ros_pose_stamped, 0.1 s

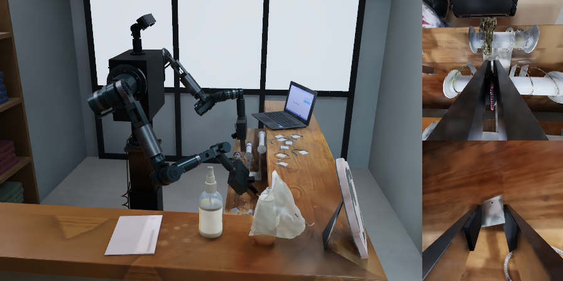R 535 -119 -169, 62 12 -77, -6 -98 -20, 26. L 474 126 -46, 8 -3 -100, 2 100 -3, 2. Camera 518 -1837 712, -10 93 -34, 99 10 0
right_pose: {position: {x: 0.5347, y: -0.1190, z: -0.1693}, orientation: {x: -0.940, y: 0.060, z: -0.325, w: 0.086}}
right_gripper: {position: 0.0256}
left_pose: {position: {x: 0.4742, y: 0.1263, z: -0.0461}, orientation: {x: 0.007, y: 0.999, z: -0.016, w: 0.039}}
left_gripper: {position: 0.0021}

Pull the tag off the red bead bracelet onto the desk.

right_pose: {position: {x: 0.5346, y: -0.1190, z: -0.1714}, orientation: {x: -0.940, y: 0.060, z: -0.325, w: 0.085}}
right_gripper: {position: 0.0422}
left_pose: {position: {x: 0.4742, y: 0.1270, z: -0.0430}, orientation: {x: 0.006, y: 0.999, z: -0.014, w: 0.041}}
left_gripper: {position: 0.0000}
